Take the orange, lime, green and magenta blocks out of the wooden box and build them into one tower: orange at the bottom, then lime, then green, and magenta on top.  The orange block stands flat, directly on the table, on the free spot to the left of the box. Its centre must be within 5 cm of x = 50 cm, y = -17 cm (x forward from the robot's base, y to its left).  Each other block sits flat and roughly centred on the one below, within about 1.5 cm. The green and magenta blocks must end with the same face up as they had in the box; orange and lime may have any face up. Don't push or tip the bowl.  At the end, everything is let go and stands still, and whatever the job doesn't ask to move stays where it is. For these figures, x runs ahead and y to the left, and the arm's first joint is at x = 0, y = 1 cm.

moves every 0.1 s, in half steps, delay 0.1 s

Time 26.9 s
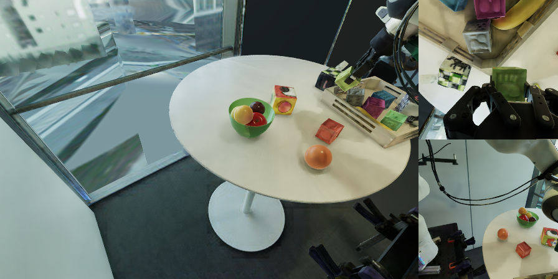C546 R623592418479596520441504419049e635475300

R464490413475514479490
R463492412475514479490
R459492410473516478490
R463494419475514479490
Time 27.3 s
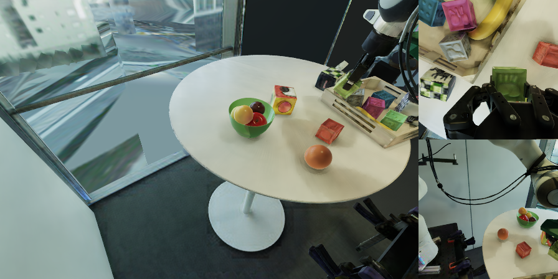C546 R617592406491599507436500423049e630472295

R460494417478514478490
R458494416479514476490
R460494417479514476490
R456500415479512476490
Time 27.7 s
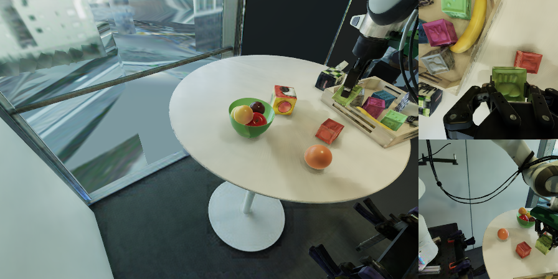C546 R611592394503600495431498428049e626470292

R455504417481512480490
R462506430484510484490
R472520445490506490490
R482528460496504495490
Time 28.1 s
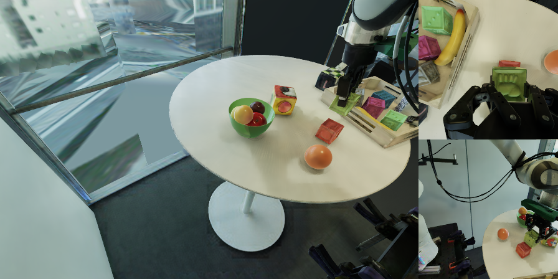C546 R604592383513598485427499432049e622470290

R487536470
R490528481
R491528492
R490528501
